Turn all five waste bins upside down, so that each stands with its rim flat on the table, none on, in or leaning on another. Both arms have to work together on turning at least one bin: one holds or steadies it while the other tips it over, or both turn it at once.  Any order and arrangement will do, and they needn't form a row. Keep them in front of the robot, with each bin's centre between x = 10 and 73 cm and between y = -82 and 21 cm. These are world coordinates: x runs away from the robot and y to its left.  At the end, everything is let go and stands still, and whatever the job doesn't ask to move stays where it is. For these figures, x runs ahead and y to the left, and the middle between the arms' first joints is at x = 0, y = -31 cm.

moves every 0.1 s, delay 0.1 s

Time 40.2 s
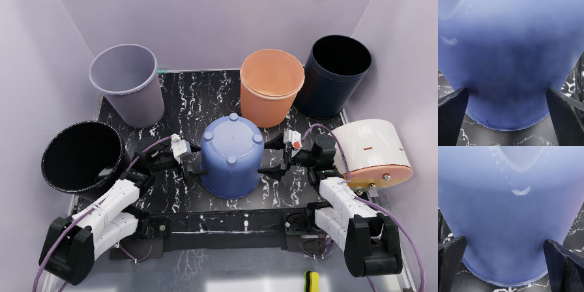C562 R536696338402507519519497598088 L490695336595518526526502404087

R497504493499495501500 L505499494502506498500
R497504493499495501500 L505499494501506498500
R497504493499495501500 L505499494501505498500
R497505493498495501500 L505499494501505498500
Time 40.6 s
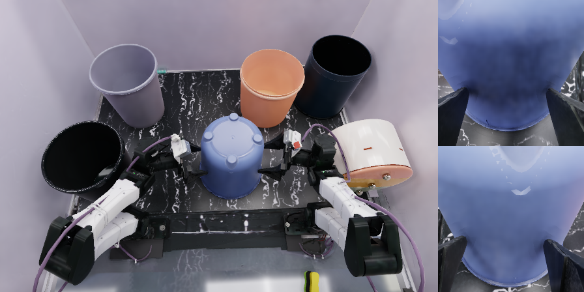C562 R536696338402507519518497598088 L490695336595518526526502404087

R497505493498495501500 L505499494502505498500
R497505493498495501500 L505499494502505498500
R501505495499495501500 L501499496502505498500
R506505497499495501500 L496499497501505499500
R513504497498496500500 L490496497501504500500
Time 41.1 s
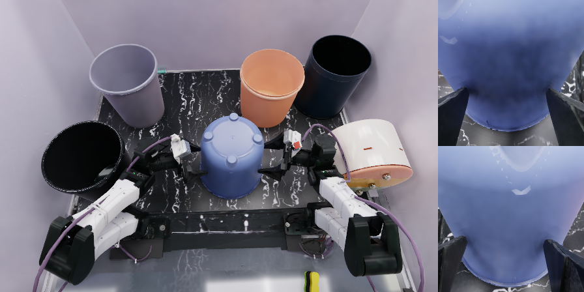C562 R537696338402507518518497598088 L490695336595517525525502403087

R517502497498498500500 L485493497501501501500
R517497495500504497500 L483481497503494503500
R513493491502508495500 L485469494506488505500
R508495484501512492500 L484458494506483507491
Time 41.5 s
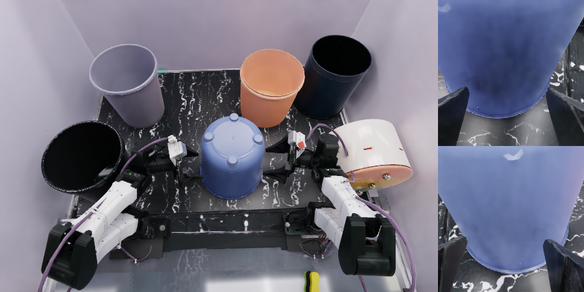C562 R541699336403510520521504598088 L486697332595521522524496403087

R507500483497516489500 L479456499505478509491
R506508484493518487500 L472459505500474510486
R504515484488519487500 L466465511495472511492
R503515490487516490500 L469474512495475509495
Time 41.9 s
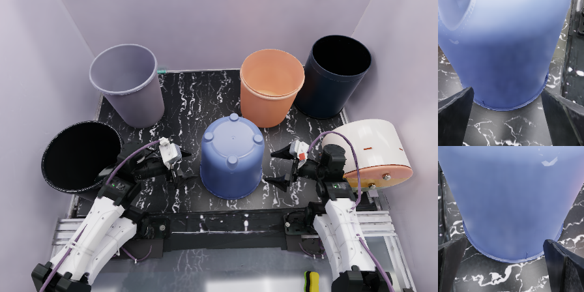C562 R543697330407517533533497595088 L482683327590525535536503407074

R505512494488517491500 L468471515495475508492
R506507497491518492500 L466469518495475508493
R504501498495515493500 L468466519497477506494
R503496500497515495500 L467462521498476506492
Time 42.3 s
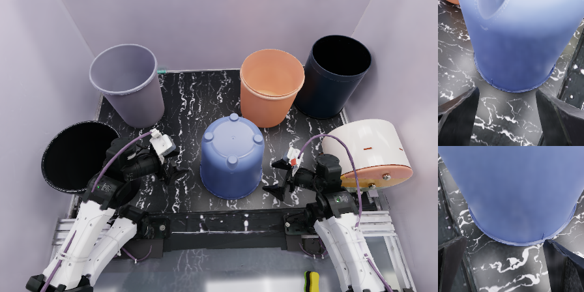C562 R543703324413530539542504590088 L474676328580536549552499415064

R504493503498516496500 L465466520497476507493
R503489505500515498500 L468470518498479506495
R502485506502515499500 L464467518498477507493
R502483508502516500500 L461468515498476508493
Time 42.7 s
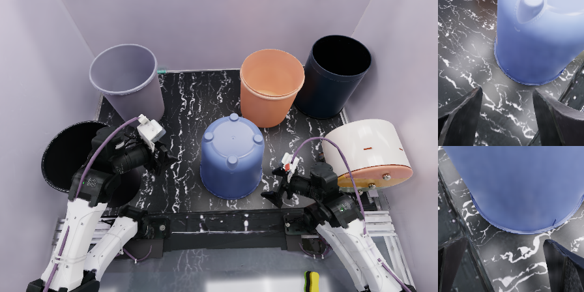C562 R543707320419539543549506587088 L466667331568543559566497425056

R501481509503514501500 L467472513499479507495
R499480509503515502500 L464472511499478508500
R498479511503517503500 L460476508497476509500
R494481508503517503500 L453475506496473511500
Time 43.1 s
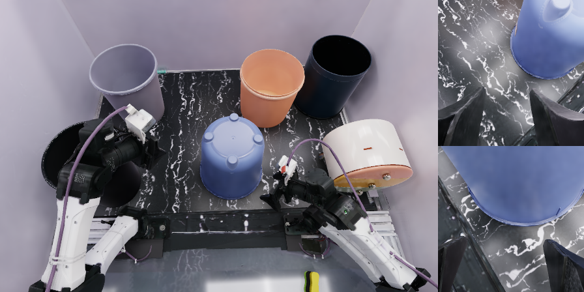C562 R543709317424545547555507583088 L458661332555551566578497437050

R493481509502519503500 L450476504496472512500
R492483512503523503500 L449485500494472513500
R490484514503525503500 L449490497493472513500
R486483514506527504500 L450497497491473513500
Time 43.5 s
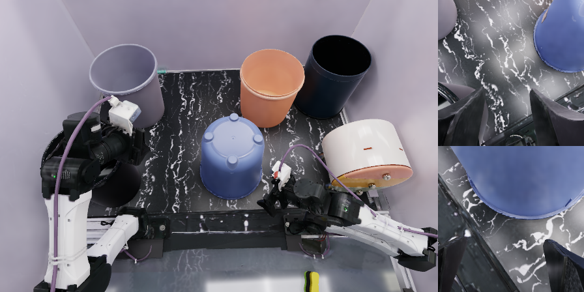C562 R541712313430552549560504580088 L446656331535561571590501456050

R481480514509529507500 L451501497490473512500
R473476514513530512500 L456504498491476511500
R466473513516530517500 L462505500493479510500
R461472515517531522500 L472500502498486508500
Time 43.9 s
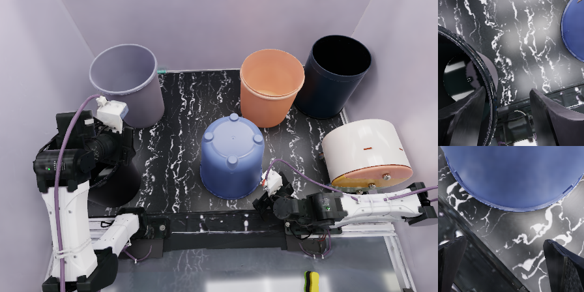C562 R539717312445556562570490571088 L435659328514574566597503475050

R457472514518530525500 L480494505502490506500
R457473517517527527500 L485490507505493505500
R458475519516524528500 L488489509506495505500
R463474523511518526500 L489489510506495505500
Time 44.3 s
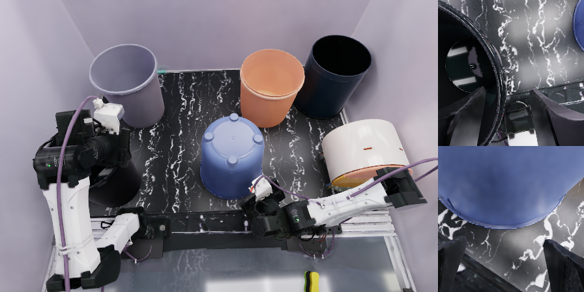C562 R532719314460544580583480552088 L432661326509578562598504481050

R466472526508512524500 L489488510506495505500
R468472533505508520500 L490488510506496504500
R470476536505505514500 L493490510506497503500
R472483540505502509500 L496493508505498502500
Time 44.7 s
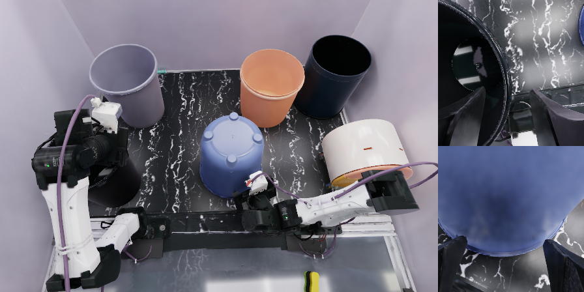C562 R526716321464534587591491541088 L430660327504577564598508484050

R470487542504500507500 L498496506503499501500
R471488538503498507500 L500498503
R469487539503497507500 L502499501
R466485540503497508500 L502500500
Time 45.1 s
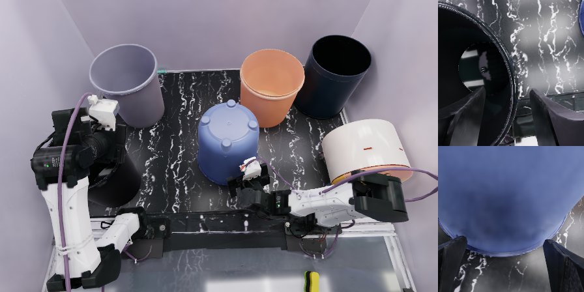C562 R522716333467533588592491538088 L428658329502575567599510487050

R465482541504497508500 L502500500
R462479545505497509500
R462477546505497510500
R463476546505498510500
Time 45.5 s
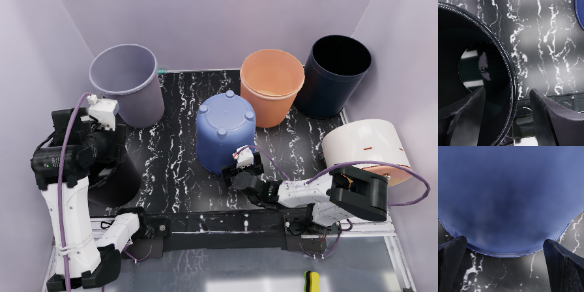C562 R517718344468536588592490538088 L428658329501575567599510487050

R463476547506498510500
R463476548506497510500
R465477547506497510500
R466477549506498510500
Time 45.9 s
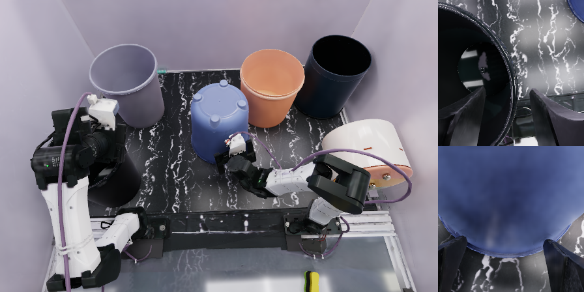C562 R511718356467537587592491538088 L428658329501575567599510487050

R466477550507498509500
R467477549507498509500
R468478550507498509500
R469478551507498508500
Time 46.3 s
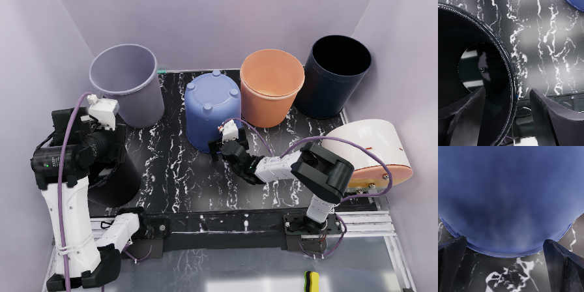C562 R505718368467537587592492539088 L428658329502575567599510487050

R470479550507499508500
R470480552507499507500
R472482551506499506500
R474484549506499505500
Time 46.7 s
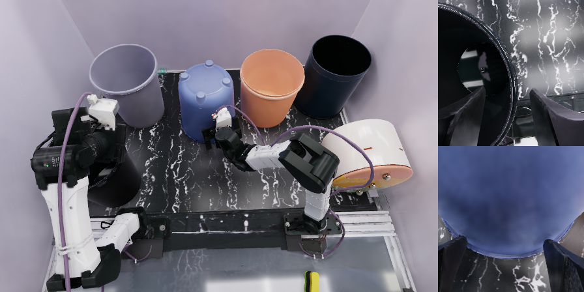C562 R498717380465535587592494539088 L428658329502575567599510487050

R476485550506499505500
R476486551505499505500
R477486550505499504500
R478486548505499504500
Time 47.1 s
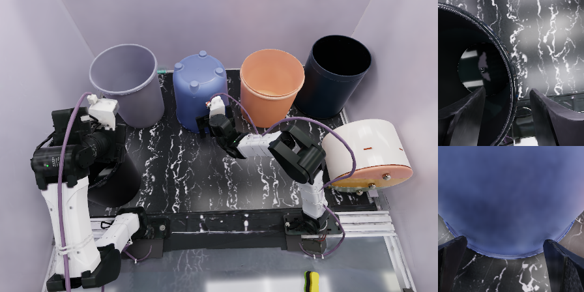C562 R492717393465535587592495539088 L428658329502575567599510487050

R481487543505500504500
R483488539506500504500
R486488532506500504500
R489488528506500503500
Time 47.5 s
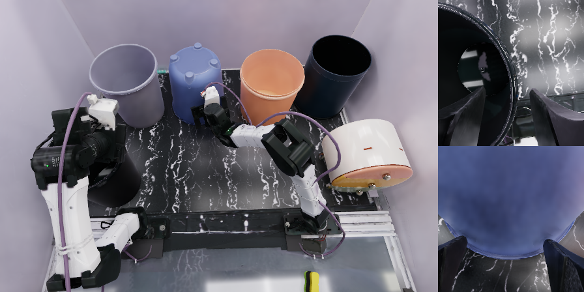C562 R487717403465535587592496539088 L428658329502574567599510487050

R490487526505500503500
R490486526506500504500
R491487525506500504500
R492487524506500504500
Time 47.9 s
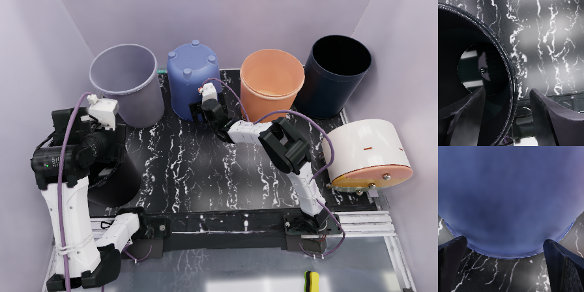C562 R485717407464535586592496540088 L428658329502574567599509487050

R493487521506500504500
R492486521506500504500
R492486521507501504500
R492486522507501504500
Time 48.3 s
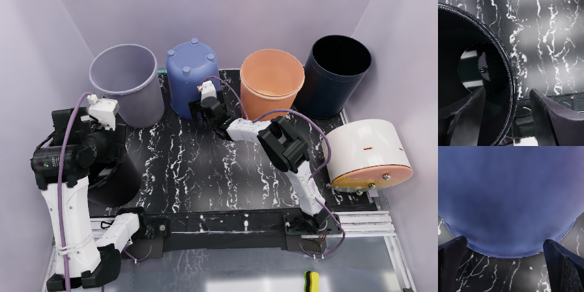C562 R484717409464536586592495540088 L428658329502575567599509487050

R493486520507501505500
R495486518507501505500
R496486516507501505500
R496485516507501505500
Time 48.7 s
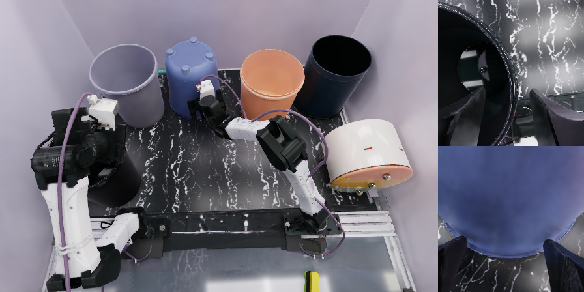C562 R483717410464536586592495540088 L428658329502575567599509487050

R496485516507501505500
R496485516507501505500
R496485515506501505500
R497485511506500504500
R497486508505500504500
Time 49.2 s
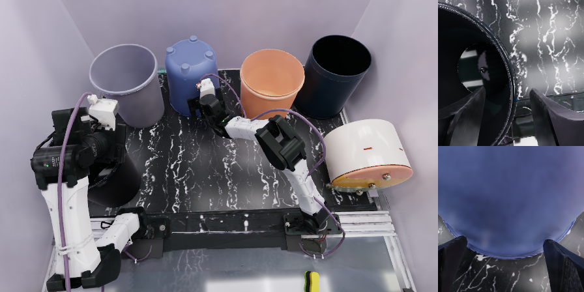C562 R483717413464534587592496539088 L428658329502575567599509487050

R497488504504500503500
R497491502503500502500
R498495501
R499497500
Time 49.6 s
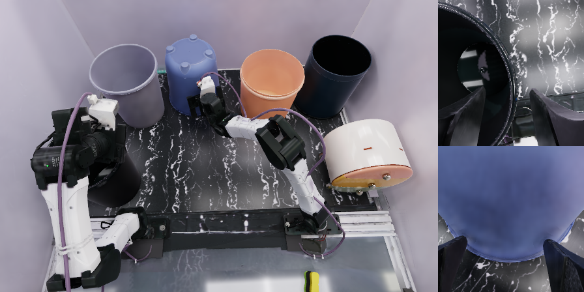C562 R482714414464530588592497539088 L428658329502575567599509487050

hold
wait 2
R502501494 L499510500
R504500489 L498519500
R506485490498498503500 L498531500
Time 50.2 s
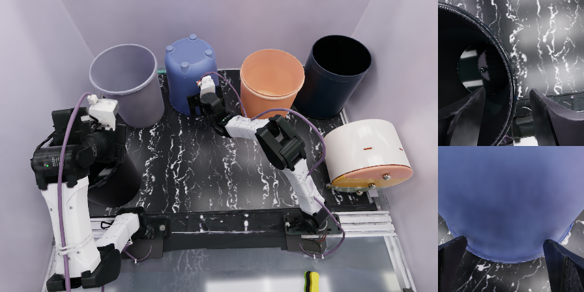C562 R482714415463529588592497539088 L429659329502575566599509487050

R508471491497496505500 L497536502
R508458492497494507500 L496532505504501501500
R510444494497493509500 L495524508505501501500
R512441495496493510500 L496519509506501501500
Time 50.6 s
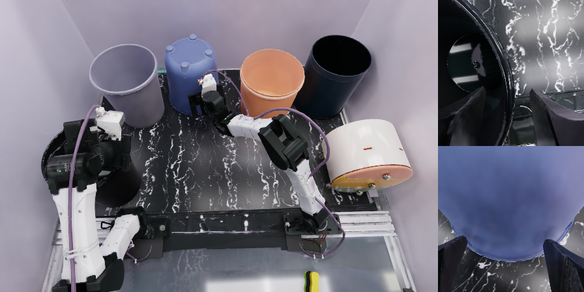C562 R483709414460528587591499542088 L429671327503578563599507487050

R512447493494492509500 L496516510505501502500
R508464492493493507500 L497512508504501502500
R508463490493492507500 L497506507504501502460
R509459488492492508500 L497502506504501502460
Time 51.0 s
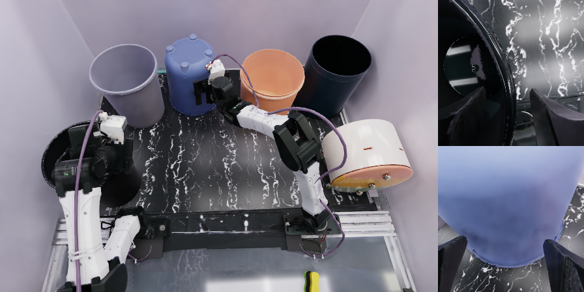C562 R487695416455526585589507545088 L428675328503577564599507487045

R512451487492492509500 L497502505504501502461
R510453488494494508500 L497503504503501502487
R512450486495494509500 L497503503502500502490
R514453483494493509500 L497503503502500502490
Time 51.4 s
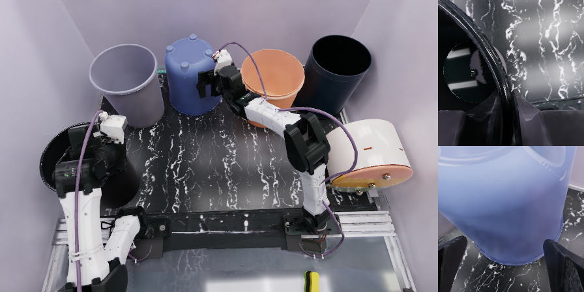C562 R490685416449526582586514549088 L428675328504575566599507486011

R517455481492492509500 L496503504501500502490
R515462484493494508500 L496503503
R517459482493495508500 L497503502
R517459478492494509500 L497504502
